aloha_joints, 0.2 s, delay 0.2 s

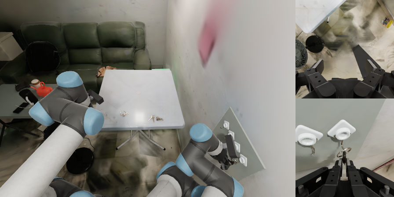R joints -225 -142 153 -126 -125 50, 156 -412 279, -15 -64 -75, -97 22 1, 8. L joints -203 -116 116 -90 -90 17, 335 254 373, 1 1 -100, -64 -77 -1, 85. Camera -65 -12 975, 68 -3 -73, -4 -100 1
[-3.550, -2.029, 2.024, -1.572, -1.564, 0.295, 1.00, -3.924, -2.483, 2.672, -2.190, -2.174, 0.878, 0.09]

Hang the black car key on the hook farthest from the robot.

[-3.550, -2.029, 2.024, -1.572, -1.564, 0.295, 1.00, -3.790, -2.513, 2.587, -1.993, -2.226, 1.031, 0.00]
